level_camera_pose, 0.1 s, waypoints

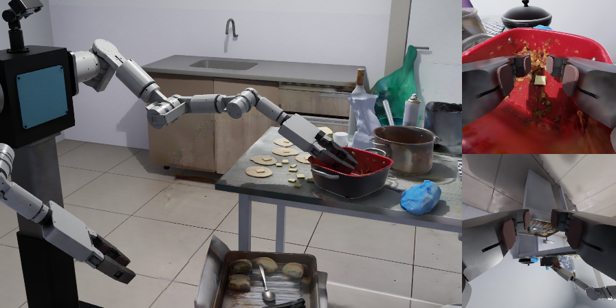R -293 797 1232, 61 74 30, -36 -7 93, 57. L 423 659 1660, 79 49 -37, -44 3 -90, 45. Base. Head 20 57. Camera 734, 0 34 94, 100 0 0
R427699558561574530464493593057 L606665665579549463456503410045 B500500500 E500500

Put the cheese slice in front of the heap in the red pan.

R427699558561574530464492593056 L591655674585547475470504405044 E500499
